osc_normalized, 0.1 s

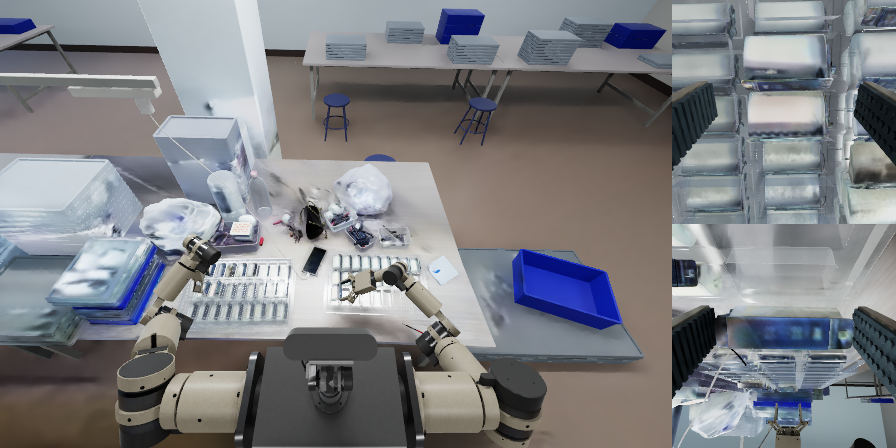R 462 -39 69, 4 71 -71, -100 4 -2, 72. L 468 549 118, 1 20 -98, 100 0 1, 75. Camera -104 0 1184, 65 -1 -76, 0 -100 2

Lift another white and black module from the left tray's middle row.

[-0.001, 0.000, -0.002, 0.000, 0.000, 0.000, -0.70, 0.000, 0.031, -0.038, 0.000, 0.000, 0.000, -1.00]
